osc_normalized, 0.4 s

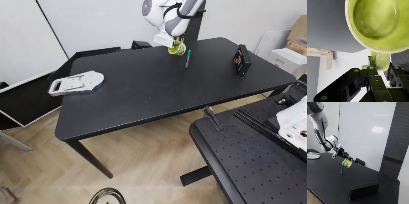R 692 101 155, 37 -74 -56, 89 45 -1, 18. Camera -55 535 457, 65 -21 -73, -32 -95 -2

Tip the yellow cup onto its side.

[-0.016, 0.043, -0.035, -0.267, -0.113, -0.091, 1.00]
